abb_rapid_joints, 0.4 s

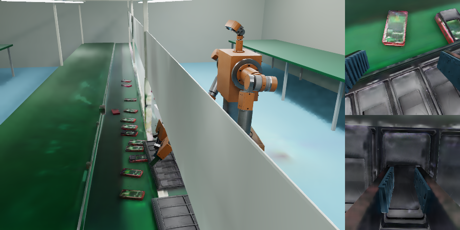R joints 121 -109 -104 -74 -13 92 10, 474 -57 18, 30 3 -95, 14 -99 1, 25. L joints -96 -79 137 -117 11 80 -35, 508 227 79, 62 -15 -77, -24 -97 -1, 87. Camera 563 1713 879, -10 -93 -34, -99 10 0
T_ROB_R: MoveAbsJ [121.3,-108.9,-103.7,-74.5,-12.6,92.1,10.2], vmax, fine, tool0;
T_ROB_R: g_MoveTo 25.3;
T_ROB_L: MoveAbsJ [-96.1,-78.6,136.7,-117.2,10.7,80.2,-35.2], vmax, fine, tool0;
T_ROB_L: g_MoveTo 87.2;

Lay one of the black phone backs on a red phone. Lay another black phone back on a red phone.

T_ROB_R: MoveAbsJ [121.4,-109.0,-103.7,-75.0,-12.6,92.8,10.1], vmax, fine, tool0;
T_ROB_R: g_MoveTo 38.0;
T_ROB_L: g_MoveTo 88.0;
